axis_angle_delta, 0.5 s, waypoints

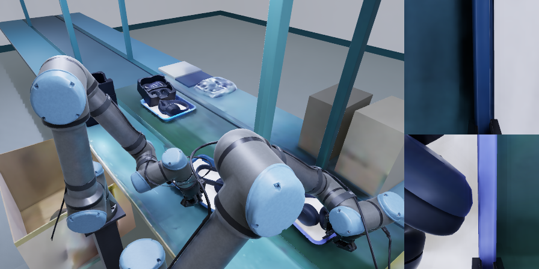R 586 -434 44, 5 37 -93, -14 -92 -38, 11. L 336 -14 43, 37 6 -93, 91 17 37, 11. Camera -140 -644 905, 51 65 -56, 79 -62 0

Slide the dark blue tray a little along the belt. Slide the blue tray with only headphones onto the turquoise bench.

right position: 0.6 3.2 0.1; rotation: 0.72 -0.58 0.38 0.1; gripper: 0.0
left position: -3.2 -0.2 0.0; rotation: -0.04 0.03 -1.00 1.6; gripper: 0.0
